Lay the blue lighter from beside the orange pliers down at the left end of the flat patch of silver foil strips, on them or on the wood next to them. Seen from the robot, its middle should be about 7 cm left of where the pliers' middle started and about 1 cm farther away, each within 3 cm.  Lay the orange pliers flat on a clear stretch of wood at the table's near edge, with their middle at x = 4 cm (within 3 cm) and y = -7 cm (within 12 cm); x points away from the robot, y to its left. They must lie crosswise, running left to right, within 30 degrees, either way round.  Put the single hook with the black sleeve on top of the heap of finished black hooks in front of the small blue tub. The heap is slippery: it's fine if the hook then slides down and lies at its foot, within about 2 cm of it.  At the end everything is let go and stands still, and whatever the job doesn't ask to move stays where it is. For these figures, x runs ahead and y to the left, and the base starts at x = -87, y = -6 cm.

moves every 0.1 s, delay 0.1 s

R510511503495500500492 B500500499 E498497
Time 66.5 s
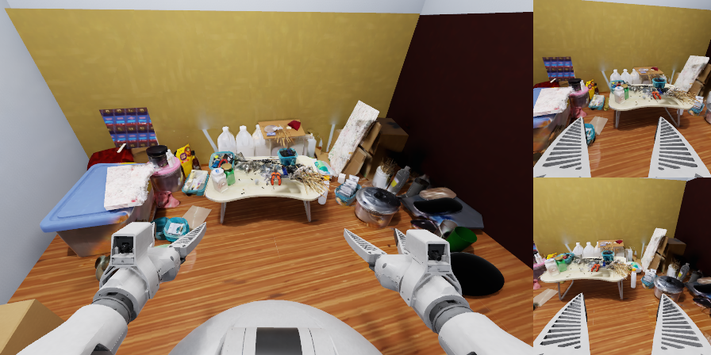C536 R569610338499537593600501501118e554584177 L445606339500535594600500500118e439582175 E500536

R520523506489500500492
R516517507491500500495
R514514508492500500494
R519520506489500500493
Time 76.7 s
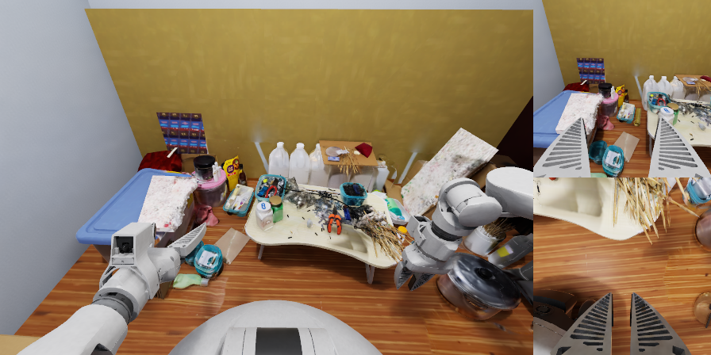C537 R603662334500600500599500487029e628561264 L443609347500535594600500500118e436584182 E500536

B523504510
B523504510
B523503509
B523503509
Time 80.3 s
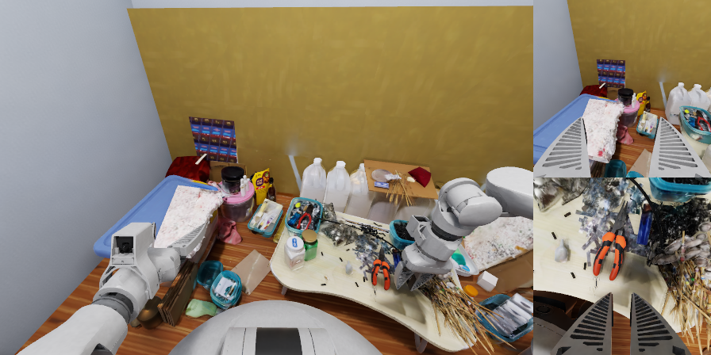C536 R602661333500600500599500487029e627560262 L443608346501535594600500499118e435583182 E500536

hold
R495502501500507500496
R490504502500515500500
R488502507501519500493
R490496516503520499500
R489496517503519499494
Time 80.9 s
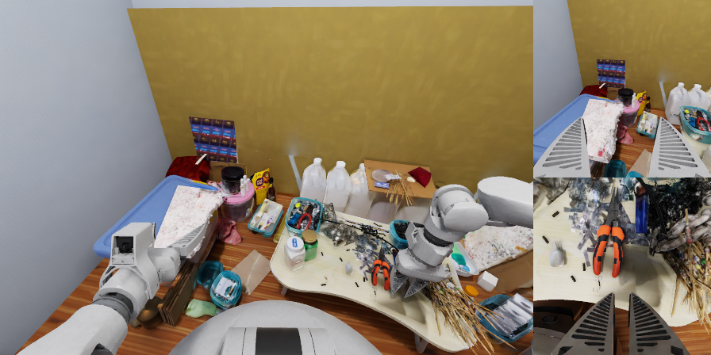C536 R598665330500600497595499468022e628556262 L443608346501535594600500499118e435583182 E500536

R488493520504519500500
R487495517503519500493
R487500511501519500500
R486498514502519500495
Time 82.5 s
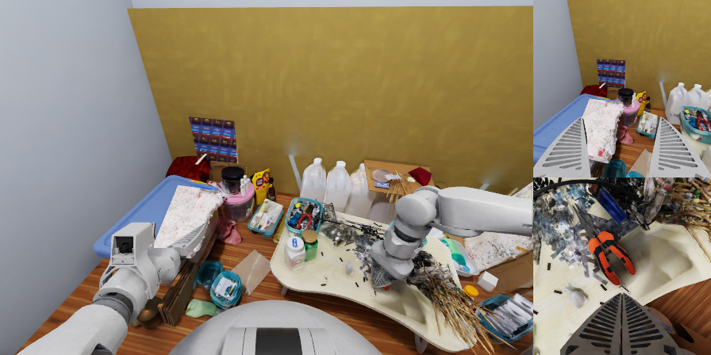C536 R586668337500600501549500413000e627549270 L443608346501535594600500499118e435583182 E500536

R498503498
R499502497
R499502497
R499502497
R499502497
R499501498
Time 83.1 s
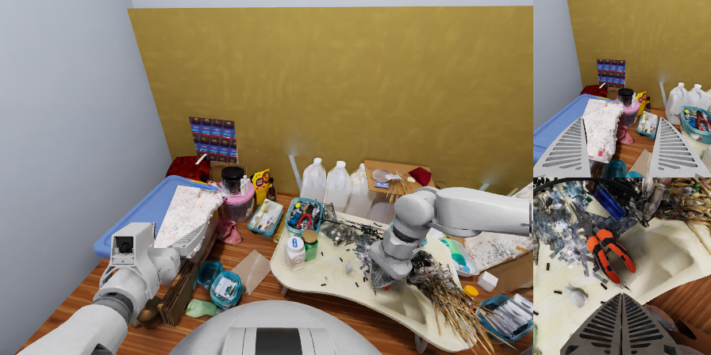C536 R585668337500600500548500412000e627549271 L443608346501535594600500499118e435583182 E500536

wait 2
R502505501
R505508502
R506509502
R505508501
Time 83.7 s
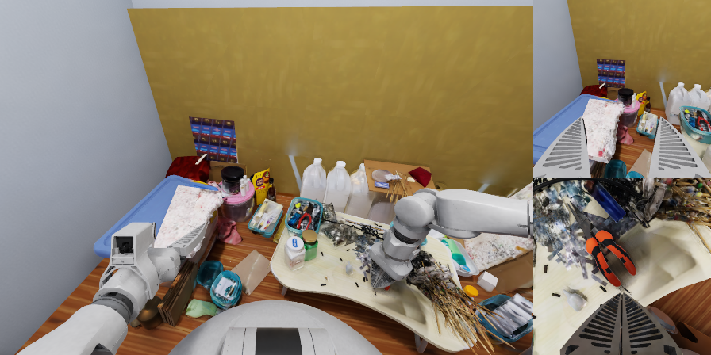C536 R586670338500600500548500412000e627549271 L443608346501535594600500499118e435583182 E500536

R504506500
R502505499
R501506499
R501508498e499496505
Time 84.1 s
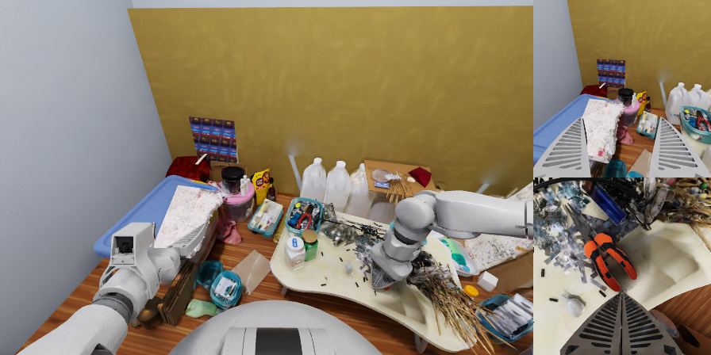C536 R587672339500600500548501412000e626550272 L443608346501535594600500499118e435583182 E500536

R502508498e499496505
R501500507
R500499506
R500499502
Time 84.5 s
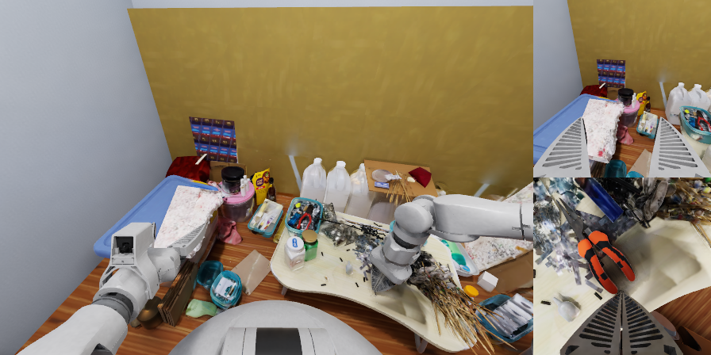C536 R588675338500600500548500412000e626549273 L443608346501535594600500499118e435583182 E500536

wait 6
R501503500
R501507500
R500507500
R500507498
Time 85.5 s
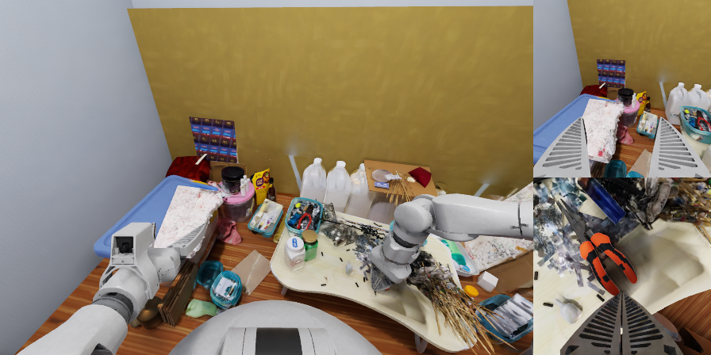C536 R588675339500600500548500412000e626549273 L443608346501535594600500499118e435583182 E500536

R500506499
R500500500 B500500500
R500500500
hold
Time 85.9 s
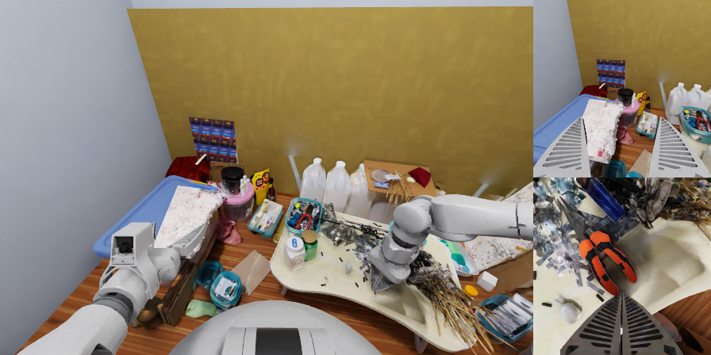C536 R587676339499600500548500412000e626550274 L443608346501535594600500499118e435583182 E500536

hold
hold
hold
hold
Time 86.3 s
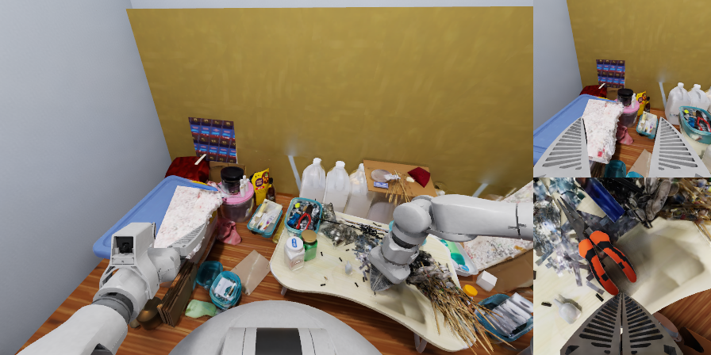C536 R587676339499600500548500412000e626550274 L443608346501535594600500499118e435583182 E500536

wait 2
R500495500
R499490500
R499492502501483500500
R500496503501466500500
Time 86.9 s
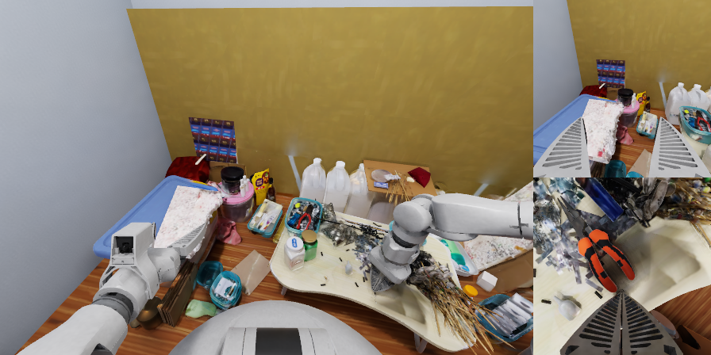C536 R587674338500600500552500415000e626549273 L443608346501535594600500499118e435583182 E500536

R500499499499459500500
R498499500500458500500
R497499500500458501500
R498499499499458501500
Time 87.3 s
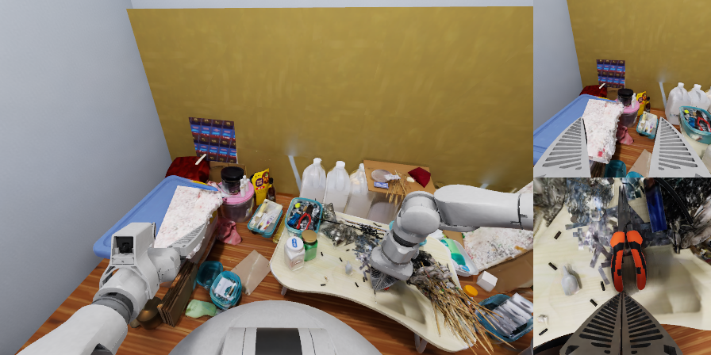C536 R588674339501600501589500455000e625548276 L443608346501535594600500499118e435583182 E500536

R499498499499475500527
R498499498499492500527
R499500500500500500518
hold
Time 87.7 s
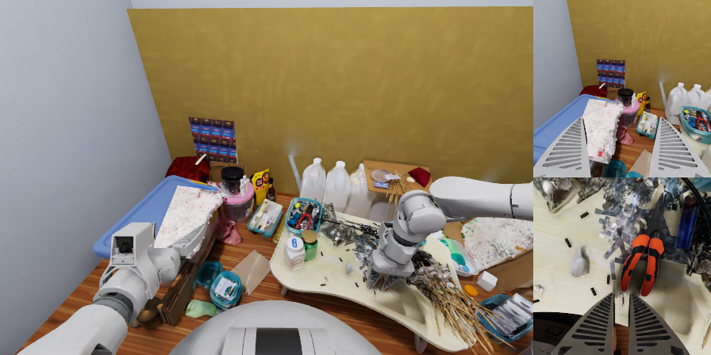C536 R587674339500600500598500482024e624547279 L443608346501535594600500499118e435583182 E500536

hold
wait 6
R499500499499477500494
R499500500499454500494
R499499498499444500488
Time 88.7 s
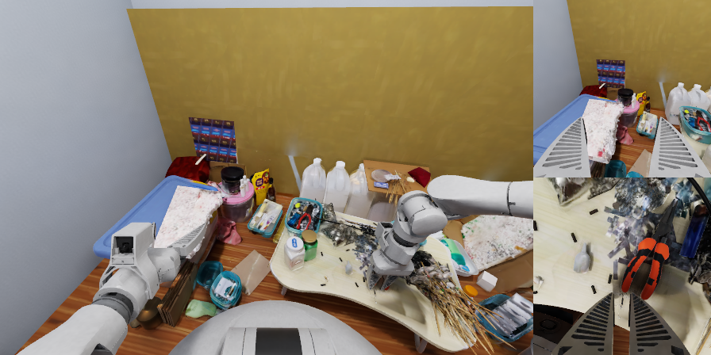C536 R588674339501600501600499504022e623546280 L443608346501535594600500499118e435583182 E500536

R498498498499445500489
R496498498499442500491
R497498497498437500495
R495497497498436500495
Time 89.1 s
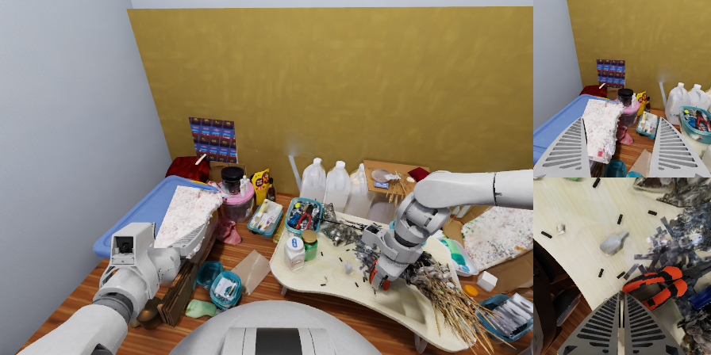C536 R588674340501600502577498564003e622544284 L443608346501535594600500499118e435583182 E500536

R494496497498448500500
R496493499498442500500e506489493
R495493501499462500500e505497492
R498497496499480500504e504501493
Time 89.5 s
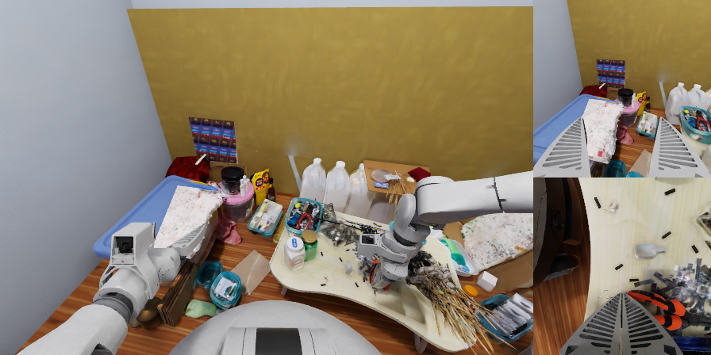C536 R587674340501600501526499597000e623539284 L443608346501535594600500499118e435583182 E500536

R499501494499495501500
hold
hold
hold
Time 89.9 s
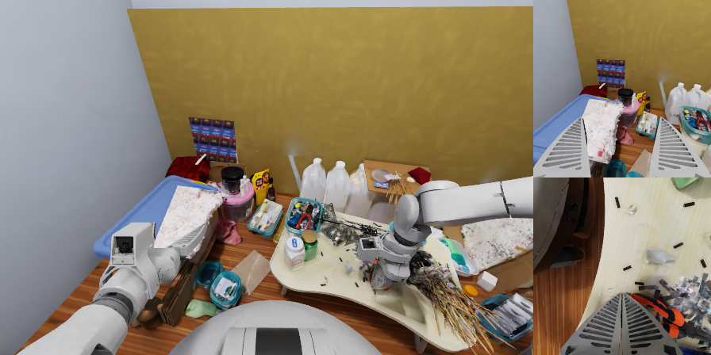C536 R587674339500600500515500599000e624539282 L443608346501535594600500499118e435583182 E500536

hold
hold
hold
R502503499
R504505499
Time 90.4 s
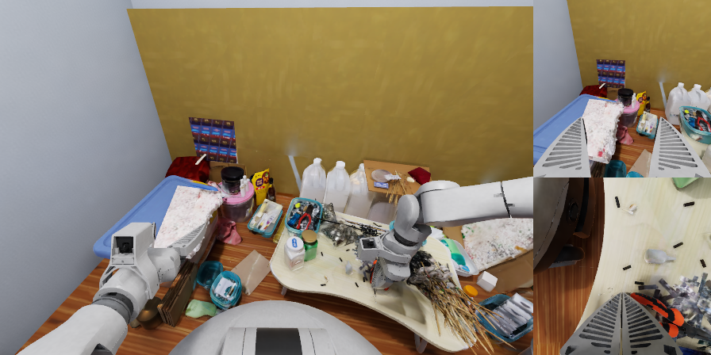C536 R587674339500600501515499599000e624540282 L443608346501535594600500499118e435583182 E500536

R503508498
R502510497
R500509498
R499507499
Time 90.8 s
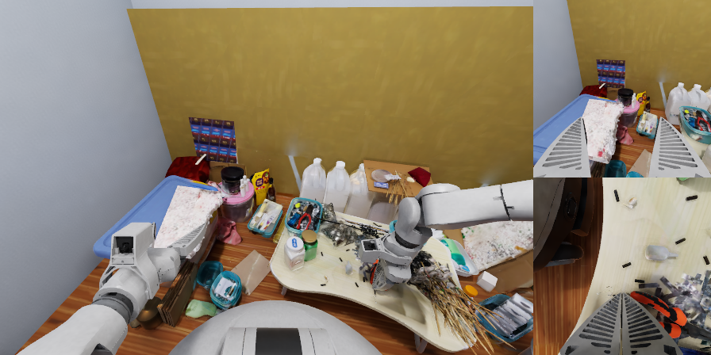C536 R588676339500600501515499599000e624540282 L443608346501535594600500499118e435583182 E500536

R498504499
R498502500
R498499500
R498496500
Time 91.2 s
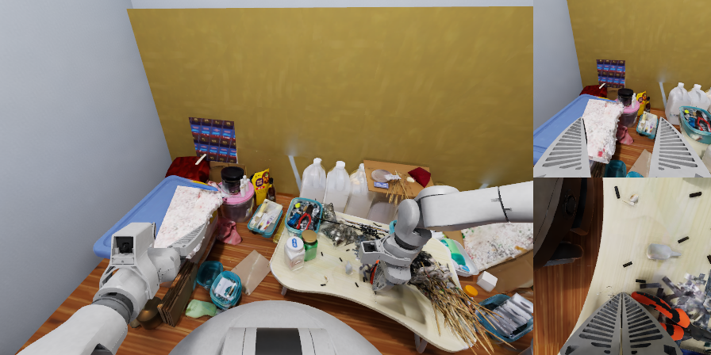C536 R588677339500600500515500599000e624541282 L443608346501535594600500499118e435583182 E500536

R497491499
R499488498
R500492499500522499500
R500497501500544500500
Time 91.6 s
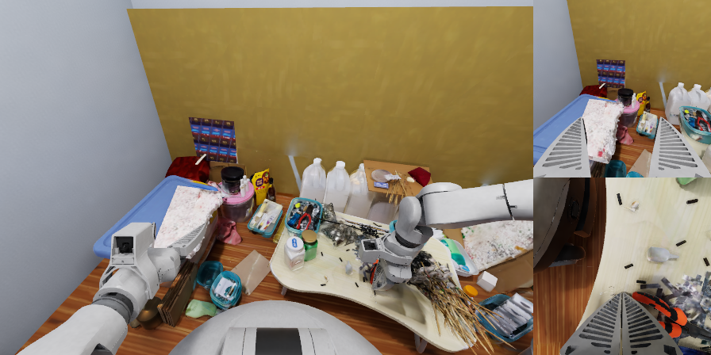C536 R587673339499600501521499598000e624540282 L443608346501535594600500499118e435583182 E500536

R505504493498552499500
R510508487497554499500
R508508487497557499500e497526494
R507506489497562499500e500522490
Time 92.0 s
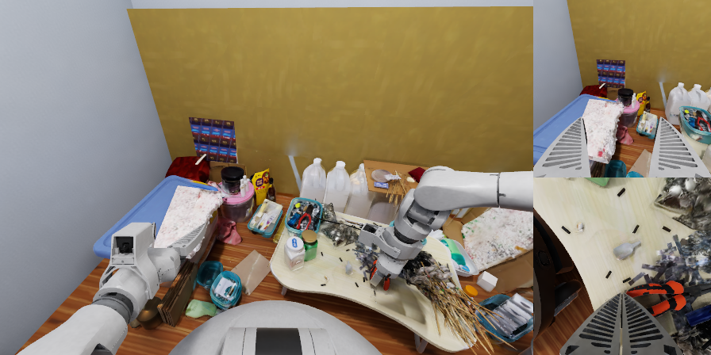C536 R586672341498600503574499568000e623547282 L443608346501535594600500499118e435583182 E500536

R508505489496568499500e504518484
R508503491496574499500e507513479
R511502491496558498527e507509482
R514502488495538497527e505505487
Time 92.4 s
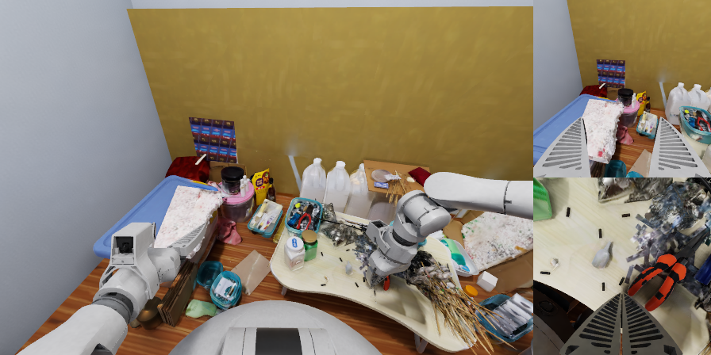C536 R585673341498600503599502513004e623551279 L443608346501535594600500499118e435583182 E500536

R512503490497517498519
R503502496499504500500
R499501498
R498500498
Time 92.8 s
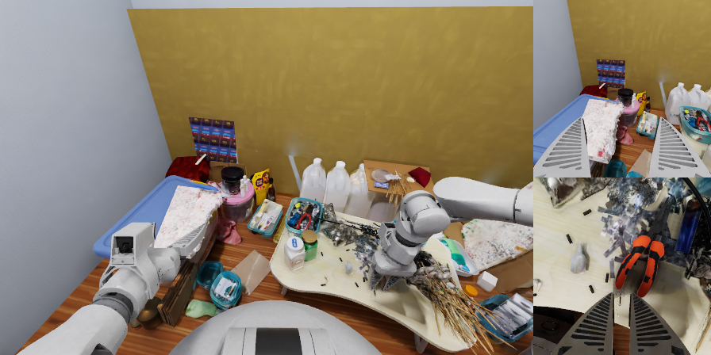C536 R589673339500600501599500488025e624552276 L443608346501535594600500499118e435583182 E500536

R497500498
R497500498
R498501498
hold
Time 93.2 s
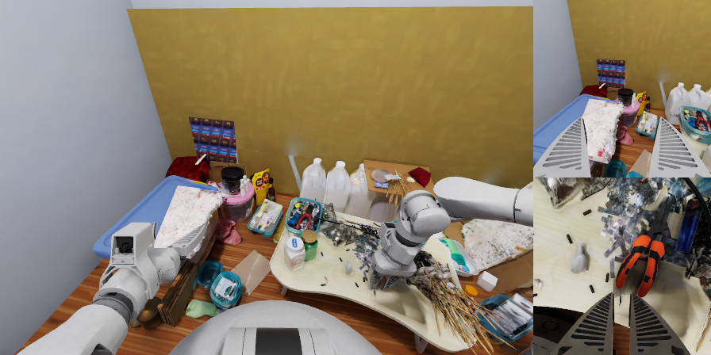C536 R588673338500600500599500488025e624552276 L443608346501535594600500499118e435583182 E500536

hold
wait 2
R500503500
R500506500
R500505500
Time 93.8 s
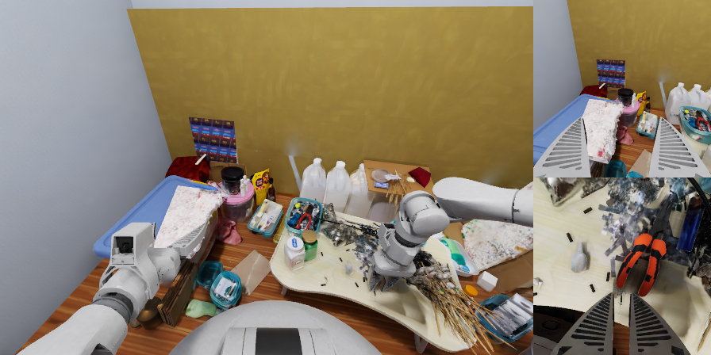C536 R588674338500600500599500488025e624553276 L443608346501535594600500499118e435583182 E500536

R500505501
R500506501
R500506501
R501505501
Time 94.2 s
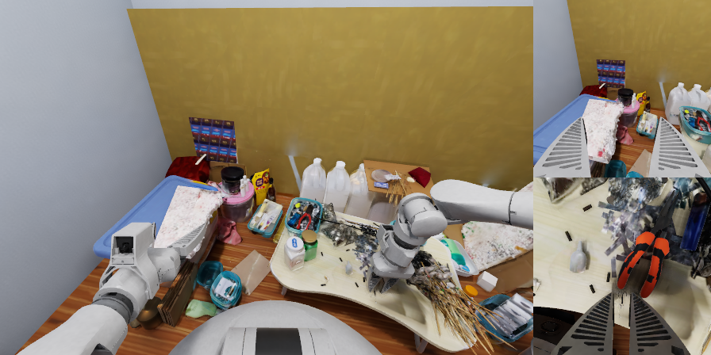C536 R587676338500600500599500488025e624553276 L443608346501535594600500499118e435583182 E500536

R501505501e500495504
R501505500500500499495e500494504
R500500500500500500495
R500500500500500500495 B500500500
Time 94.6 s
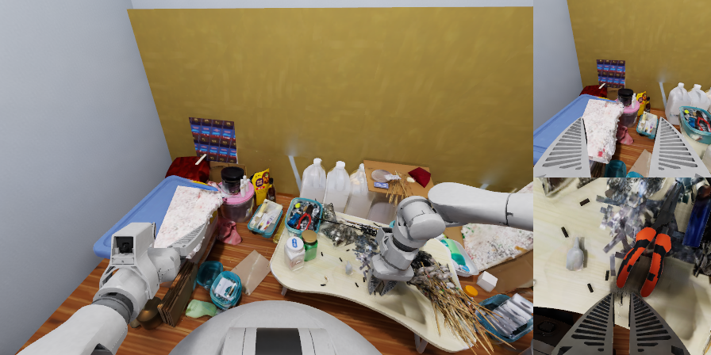C536 R587677337500600499599500488022e623553277 L443608346501535594600500499118e435583182 E500536

R502494498500500500495
R502493499500500500495
R501495501500500500495
R501498502500500500495
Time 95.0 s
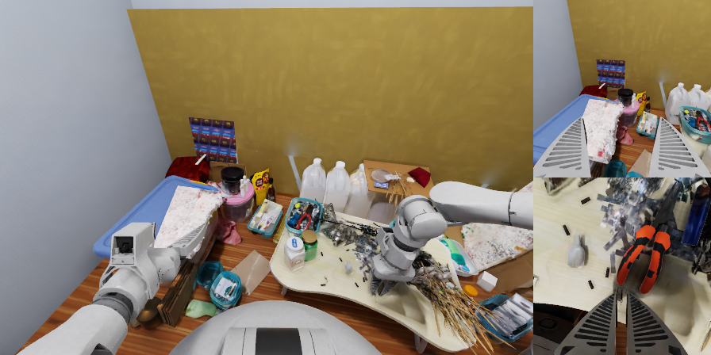C536 R587676336500600498599500488014e624552277 L443608346501535594600500499118e435583182 E500536

R501499502500500500495
R500499503501500500495
R499498503501500500495
R500499502
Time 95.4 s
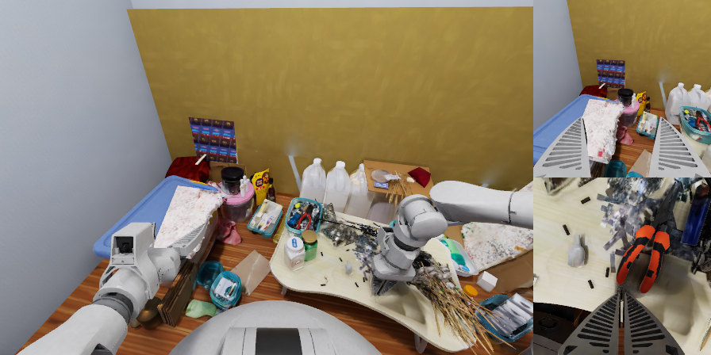C536 R587676336500600498599500489002e624552277 L443608346501535594600500499118e435583182 E500536

R502500502
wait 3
R501501502500500500509
R501502504500500500509
R499502505
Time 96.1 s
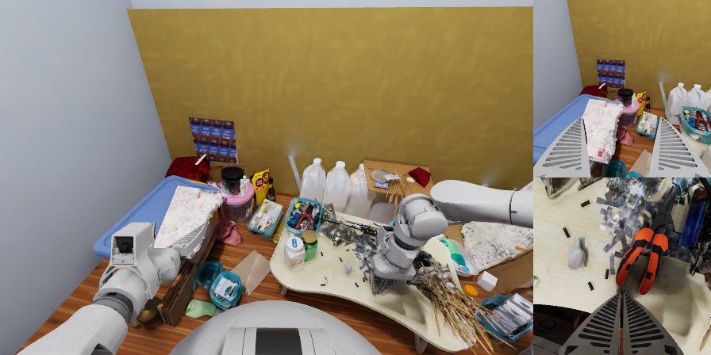C536 R588676337500600499599500488003e624552277 L443608346501535594600500499118e435583182 E500536

R498502504500500500495
R498501502500500500495
R498501501
R498501500
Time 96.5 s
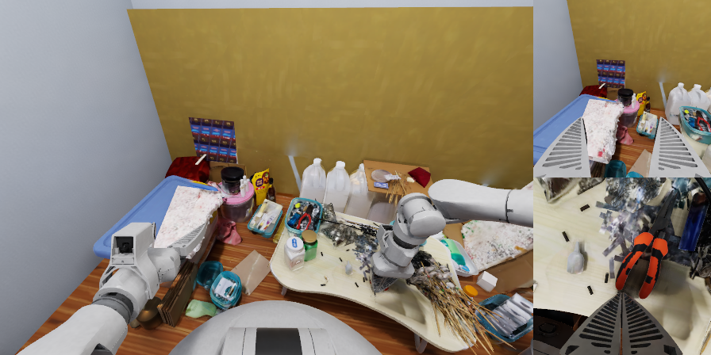C536 R588676338500600499599500488000e623552278 L443608346501535594600500499118e435583182 E500536

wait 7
R500498499
R500495499
R500493499499500500527
R500492501500500500527
R501494502500500500520
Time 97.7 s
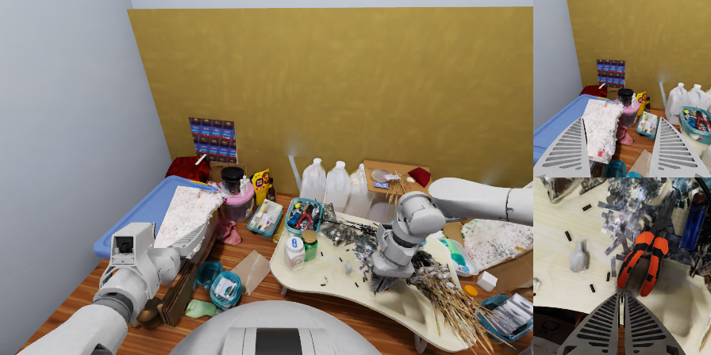C536 R587675338500600498599500488015e623552278 L443608346501535594600500499118e435583182 E500536

R501497501
R501498501
hold
hold
hold
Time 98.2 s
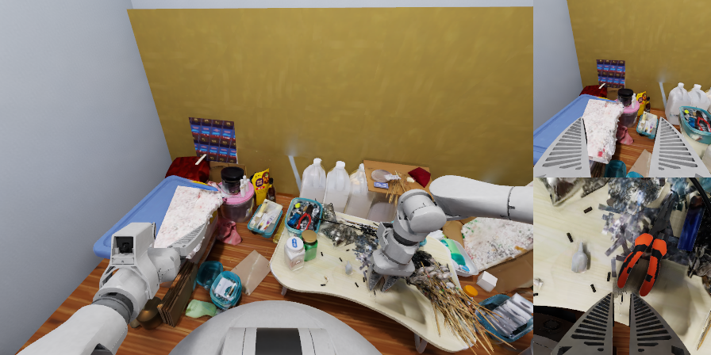C536 R587673338500600499599500488026e623551278 L443608346501535594600500499118e435583182 E500536

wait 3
R500504499
R500506499
R500506499
R500508499
R500509499
